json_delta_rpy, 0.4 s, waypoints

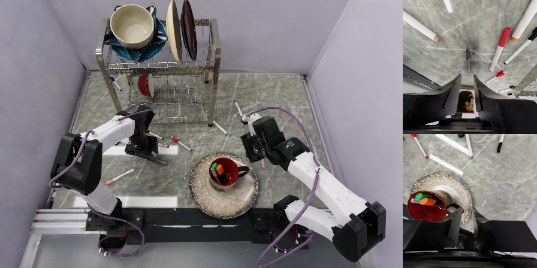R 218 -190 150, 56 25 -79, 46 -89 5, 29. L 245 186 54, 0 0 -100, 97 -25 0, 34. Camera -184 8 956, 51 -2 -86, -1 -100 2

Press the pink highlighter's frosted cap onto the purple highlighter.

{"right": {"position": {"x": 24.5, "y": -75.2, "z": -75.0}, "rotation": {"roll": -16.1, "pitch": 31.6, "yaw": -29.0}, "grip": 0.35}, "left": {"position": {"x": -0.2, "y": 0.1, "z": -0.6}, "rotation": {"roll": 0.1, "pitch": 0.6, "yaw": 0.2}, "grip": 0.39}}
